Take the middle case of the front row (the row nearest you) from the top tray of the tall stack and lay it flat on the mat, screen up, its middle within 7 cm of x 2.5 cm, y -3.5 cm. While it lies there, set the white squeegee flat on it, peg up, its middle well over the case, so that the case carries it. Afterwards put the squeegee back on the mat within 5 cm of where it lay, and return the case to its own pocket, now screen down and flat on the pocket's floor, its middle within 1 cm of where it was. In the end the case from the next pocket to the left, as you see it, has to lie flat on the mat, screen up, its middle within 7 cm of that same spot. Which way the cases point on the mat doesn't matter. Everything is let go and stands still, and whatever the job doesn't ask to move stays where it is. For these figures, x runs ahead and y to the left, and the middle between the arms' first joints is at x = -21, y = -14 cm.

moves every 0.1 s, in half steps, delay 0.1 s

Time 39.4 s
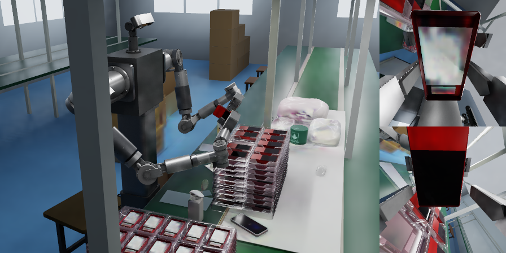C520 R550659701526495597544412484081e456683607 L542656703466502406545412482058e501693785

R492502473 L518514498529508481490
R492502473 L519514499529510479490
R490502474 L519514499528510477490
R490502474 L521514499530508478490
R492502473 L521512499530508478490
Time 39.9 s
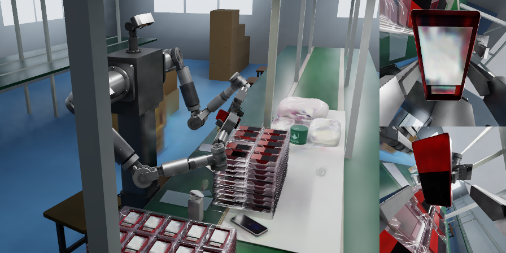C520 R547659694525495597544412484081e453684603 L546661702462532413526414456058e517686788

R492502473 L521512499529510479490
R492500473 L520514497529510479490
R492500473 L520512497529510479490
R490502474 L518512498529510479490
R490502474 L519512499529510479490
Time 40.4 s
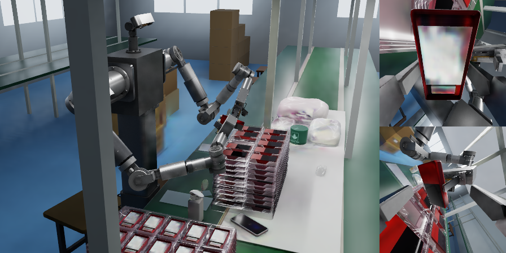C520 R545659687525495597544412484081e451686598 L551666702464562430506427432058e533674787

R492502473 L519512499529510479490
R492502473 L520512497529508479490
R492502473 L518514498530510478490
R492502473 L518512498530510478490
R493502475 L520512497529510481490
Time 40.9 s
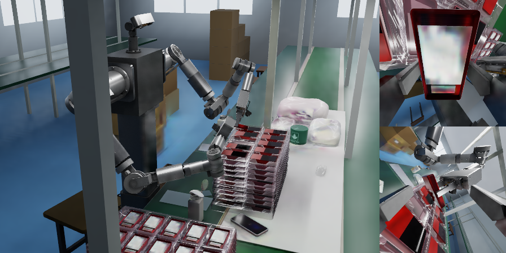C520 R543659681525495597544412484081e448686594 L556671703474585454487450414058e544663782

R492502477 L518512496527510482490
R495500487 L509504497515506488490
R497500486 L508506497515506488490
R495500485 L513512500522506485490
R495502487 L509508497517506489490
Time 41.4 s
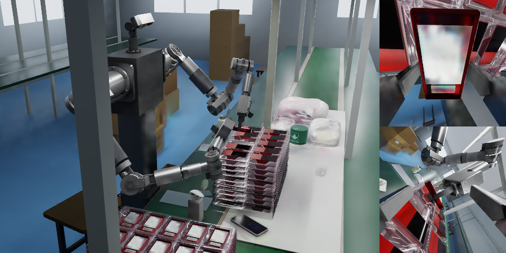C520 R541659676526495597544412484081e446687591 L561675703485596475477472407058e549654776

R495502487 L509508497515506488490
R495500487 L508510499517506488490
R497500486 L506510498517506489490
R498500488 L504506499512504491490
R497502491 L504506499508504493490
